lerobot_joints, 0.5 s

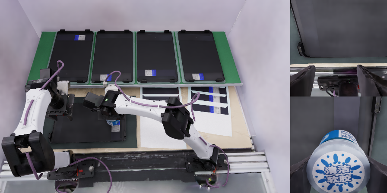R joints 67 130 115 -61 26 65, 230 124 72, 48 2 -88, -1 -100 -2, 67. L joints 7 75 61 -67 1 9, 208 335 120, 14 0 -99, -3 -100 -1, 62. Camera -180 19 963, 49 -6 -87, -6 -100 3
{"right_j1.pos": 67.2, "right_j2.pos": 130.2, "right_j3.pos": 115.3, "right_j4.pos": -61.4, "right_j5.pos": 26.4, "right_j6.pos": 64.7, "right_grip.pos": 74, "left_j1.pos": 7.2, "left_j2.pos": 75.4, "left_j3.pos": 60.9, "left_j4.pos": -66.7, "left_j5.pos": 0.8, "left_j6.pos": 8.7, "left_grip.pos": 69}

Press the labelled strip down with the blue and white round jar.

{"right_j1.pos": 67.0, "right_j2.pos": 131.3, "right_j3.pos": 112.8, "right_j4.pos": -59.8, "right_j5.pos": 27.5, "right_j6.pos": 65.4, "right_grip.pos": 63, "left_j1.pos": 7.1, "left_j2.pos": 74.2, "left_j3.pos": 62.4, "left_j4.pos": -67.4, "left_j5.pos": 1.1, "left_j6.pos": 8.7, "left_grip.pos": 69}
